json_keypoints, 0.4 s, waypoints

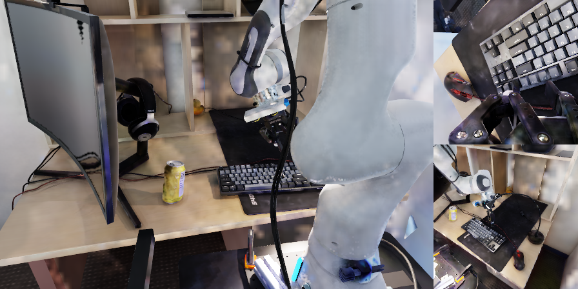R 462 -80 109, -30 -37 -88, 47 74 -48, 39. Camera -343 291 579, 87 -14 -47, -16 -99 0
{"arm": {"points": [497.8, -35.3, 214.0, 447.8, -102.1, 122.8, 475.8, -58.1, 94.5]}}

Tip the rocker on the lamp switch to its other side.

{"arm": {"points": [592.5, -52.5, 223.2, 551.1, -98.7, 116.3, 603.7, -75.1, 102.1]}}
